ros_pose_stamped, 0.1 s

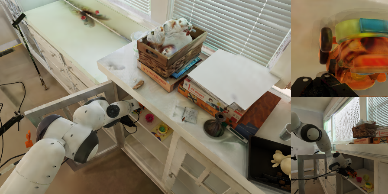R 826 97 51, 71 10 -69, -8 100 6, 66. Camera 204 -373 1081, 54 34 -77, 53 -85 0
pose: {position: {x: 0.8258, y: 0.0966, z: 0.0511}, orientation: {x: -0.025, y: 0.920, z: 0.042, w: 0.390}}
gripper: {position: 0.0658}

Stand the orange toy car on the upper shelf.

pose: {position: {x: 0.8318, y: 0.0872, z: 0.0488}, orientation: {x: -0.017, y: 0.920, z: 0.038, w: 0.390}}
gripper: {position: 0.0874}
